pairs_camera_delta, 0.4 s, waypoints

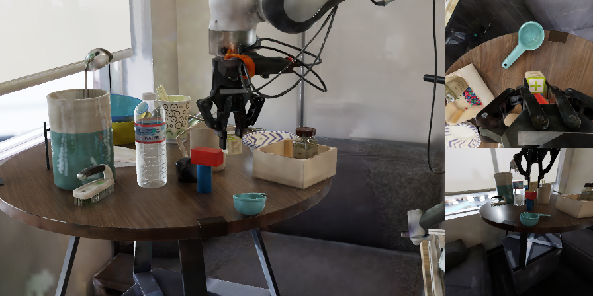R 16 -12 1300, -1 96 28, -90 11 -41, 30. Camera 461, -1 -96 -27

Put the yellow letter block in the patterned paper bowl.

position x=+39 y=-62 z=+103 rotation rx=-0.6 ry=-0.7 rz=-1.1 grip=-29
